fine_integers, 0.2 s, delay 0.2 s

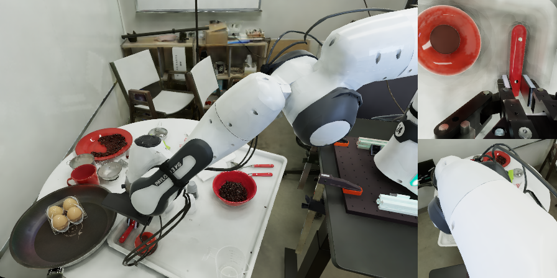R 732 162 22, 24 14 -96, 97 -6 23, 16. Camera 361 566 731, 21 -78 -59, -96 -26 0
73186,16241,2186,21984,21145,4156,1586

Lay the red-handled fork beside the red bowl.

72378,16390,2176,22076,21577,3802,1687
